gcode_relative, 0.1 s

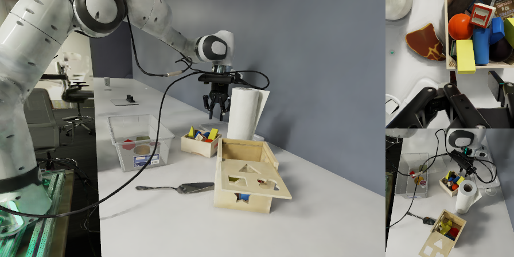R 687 67 131, -10 -7 -99, -60 80 0, 45. Camera 217 -640 351, 43 85 -31, 90 -44 4

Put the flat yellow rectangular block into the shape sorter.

G91 G1 X-0.2 Y-1.4 Z-7.7 A0.1 B0.3 C0.1 S45.1
